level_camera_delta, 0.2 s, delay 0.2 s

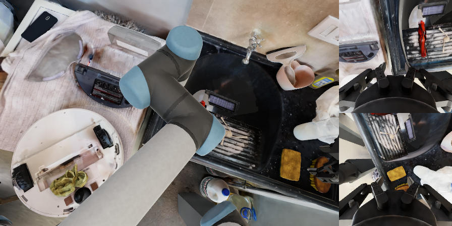R 521 575 8, 0 100 0, 63 0 78, 74. L 57 648 188, -7 98 -19, 90 -2 -44, 60. Camera 935, 11 97 24, 99 -12 0

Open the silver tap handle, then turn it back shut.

R500500500500500500501 L438457492507505497501
